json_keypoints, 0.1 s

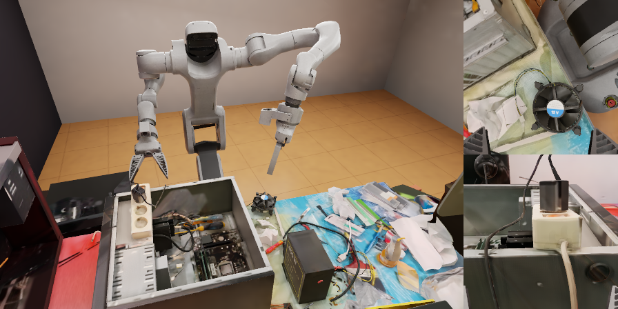R 216 -263 184, 94 -1 -35, -1 -100 0, 119. L 277 191 214, 12 -26 -96, -88 42 -23, 90. Base. Camera 1148 -144 896, -81 17 -56, 20 98 0
{"right": {"points": [103.4, -262.3, 225.5, 216.3, -193.9, 183.5, 215.4, -332.5, 183.9]}, "left": {"points": [261.8, 222.0, 329.1, 228.5, 213.9, 201.6, 325.1, 167.7, 226.7]}, "base": [0.0, 0.0, 0.000]}

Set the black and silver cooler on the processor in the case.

{"right": {"points": [103.4, -262.3, 225.7, 216.3, -193.9, 183.6, 215.3, -332.6, 184.0]}, "left": {"points": [259.4, 225.4, 306.0, 220.0, 219.7, 176.7, 329.2, 167.2, 205.9]}, "base": [0.0, 0.1, 0.000]}
